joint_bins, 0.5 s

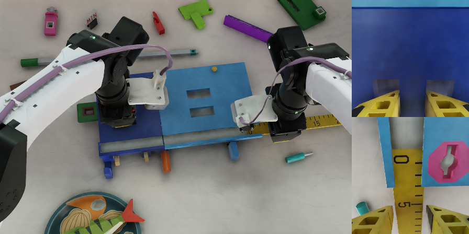R joints 12 108 78 -58 0 -86, 343 -240 50, 1 1 -100, 99 13 1, 31. L joints -31 125 100 -59 4 52, 378 69 41, 5 -10 -99, -99 -13 -4, 21. Camera 3 2 859, 40 -5 -91, -3 -100 4

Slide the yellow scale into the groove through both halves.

127 129 130 126 128 127 106 128 128 128 128 128 128 0
